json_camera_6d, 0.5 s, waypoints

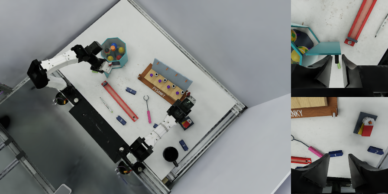R 177 105 1345, 18 -3 98, 73 67 -12, 43. L -270 -168 1437, 49 44 75, -44 87 -22, 25. Camera 1487, 0 -22 -98
{"right": {"position": [0.177, 0.105, 1.345], "rotation": [0.655, -0.742, -0.140, 0.733, 0.670, -0.119], "gripper": 0.043}, "left": {"position": [-0.270, -0.168, 1.437], "rotation": [0.753, 0.219, -0.620, -0.435, 0.873, -0.220], "gripper": 0.025}}

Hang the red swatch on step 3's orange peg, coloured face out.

{"right": {"position": [0.259, 0.145, 1.379], "rotation": [0.701, -0.701, 0.129, 0.713, 0.686, -0.144], "gripper": 0.042}, "left": {"position": [-0.279, -0.174, 1.425], "rotation": [0.756, 0.219, -0.617, -0.435, 0.872, -0.223], "gripper": 0.026}}
